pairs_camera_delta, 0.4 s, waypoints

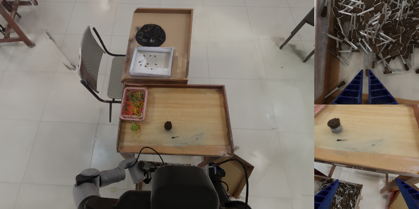R 251 328 1080, -13 -48 87, 99 -15 7, 103. L -36 456 1307, 33 38 86, 6 90 -42, 12. Camera 1221, 0 -42 -91

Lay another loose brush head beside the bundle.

L: position x=+5 y=+7 z=+10 rotation rx=-0.1 ry=-0.2 rz=+0.0 grip=+1
